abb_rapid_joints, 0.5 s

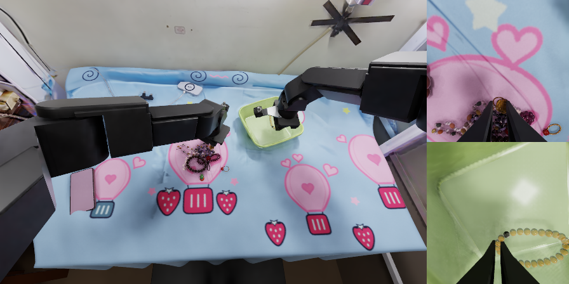R joints -65 26 103 -53 -44 46 39, 599 -210 31, 1 0 -100, 100 -1 1, 6. L joints 52 -12 -93 70 72 36 -64, 542 30 21, 1 1 -100, -46 -89 -1, 16. Torso joints 60. Base. Camera 220 25 599, 49 0 -87, 0 -100 0
T_ROB_R: MoveAbsJ [-65.2,25.8,103.4,-52.6,-43.6,45.7,38.5], vmax, fine, tool0;
T_ROB_R: g_MoveTo 5.9;
T_ROB_L: MoveAbsJ [52.5,-11.8,-92.6,70.4,72.0,35.8,-64.5], vmax, fine, tool0;
T_ROB_L: g_MoveTo 16.1;
Set_torso [60.0];
Set_base [0.0,0.0,0.0];

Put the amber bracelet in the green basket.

T_ROB_R: MoveAbsJ [-64.6,25.4,103.6,-52.4,-43.6,45.7,38.4], vmax, fine, tool0;
T_ROB_R: g_MoveTo 0.0;
T_ROB_L: MoveAbsJ [52.1,-11.5,-92.5,69.5,72.0,35.3,-64.1], vmax, fine, tool0;
T_ROB_L: g_MoveTo 15.6;
